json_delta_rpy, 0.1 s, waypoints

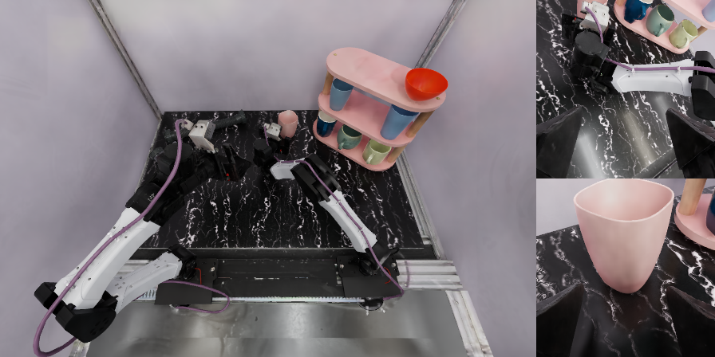R 556 -37 50, 87 -50 0, -50 -87 0, 87. L 246 115 311, 76 -57 -29, -44 -80 41, 87. Camera -136 21 855, 51 0 -86, -2 -100 -2

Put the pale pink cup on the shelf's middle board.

{"right": {"position": {"x": 29.7, "y": -15.6, "z": -10.0}, "rotation": {"roll": 0.4, "pitch": 0.4, "yaw": -0.6}}, "left": {"position": {"x": 0.0, "y": 0.0, "z": 0.3}}}
